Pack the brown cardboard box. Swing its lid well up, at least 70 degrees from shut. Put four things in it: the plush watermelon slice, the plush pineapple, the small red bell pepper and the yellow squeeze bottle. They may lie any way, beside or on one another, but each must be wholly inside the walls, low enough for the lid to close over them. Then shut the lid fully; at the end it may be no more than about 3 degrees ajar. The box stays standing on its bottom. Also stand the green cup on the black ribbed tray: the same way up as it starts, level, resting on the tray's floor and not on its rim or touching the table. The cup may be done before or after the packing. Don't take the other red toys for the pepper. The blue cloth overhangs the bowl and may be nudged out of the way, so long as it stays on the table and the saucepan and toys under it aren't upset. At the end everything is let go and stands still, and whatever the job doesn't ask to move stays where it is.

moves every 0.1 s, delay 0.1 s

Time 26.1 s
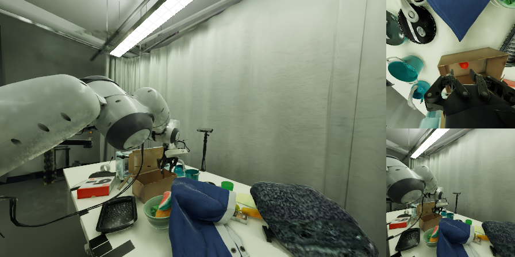C502 R457583463487598514420497441054e448495337

R560488461500545503500
R560491463501546502500
R560491464502547501500
R559491465503547501500
R558491466504547501500
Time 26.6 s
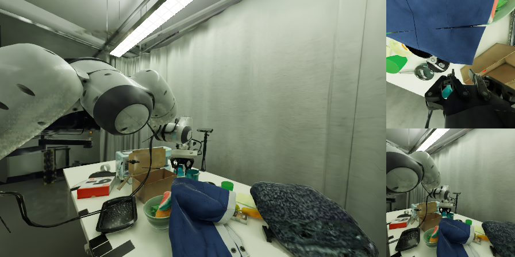C502 R483579449494598520400496493048e452486325

R558493467505547501500
R558494467505547501500
R559496468506547500500
R559497468507547500500
R559499469507546500500
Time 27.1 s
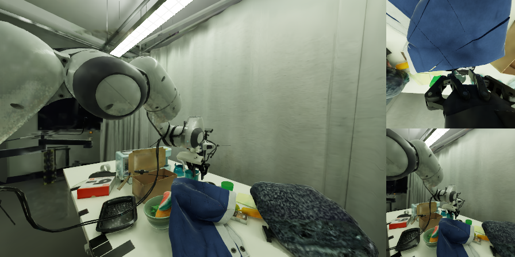C502 R508578437509596525414495551048e451481319

R560500470507546499500
R561502472506546498500
R563503473506546497500
R567505475505546496500
R572506477505545495500
